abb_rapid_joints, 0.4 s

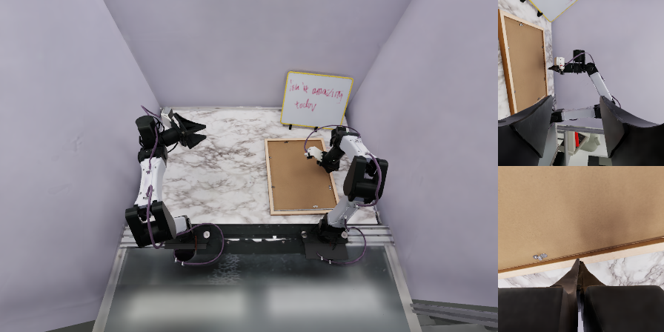R joints -9 101 71 -62 -9 -83, 297 -360 60, 1 16 -99, 96 -28 -4, 0. L joints 14 71 58 -1 66 -73, 328 214 326, 61 -78 -12, 2 -13 99, 59. Camera -187 38 959, 49 -1 -87, 0 -100 1
T_ROB_R: MoveAbsJ [-8.8,100.7,71.1,-61.5,-8.7,-83.2], vmax, fine, tool0;
T_ROB_R: g_MoveTo 0.0;
T_ROB_L: MoveAbsJ [13.8,71.4,57.9,-0.7,65.6,-73.2], vmax, fine, tool0;
T_ROB_L: g_MoveTo 59.5;

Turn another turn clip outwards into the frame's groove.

T_ROB_R: MoveAbsJ [-7.2,85.8,58.8,-62.6,-3.7,-102.7], vmax, fine, tool0;
T_ROB_L: g_MoveTo 60.1;
